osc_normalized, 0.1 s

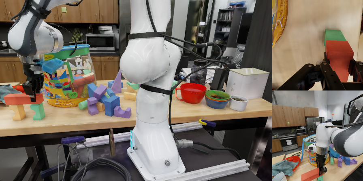R 310 432 104, 4 14 -99, -97 25 0, 32. Camera -494 203 421, 89 -26 -37, -28 -96 0

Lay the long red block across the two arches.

[0.000, 0.000, 0.000, 0.000, 0.000, 0.000, 1.00]
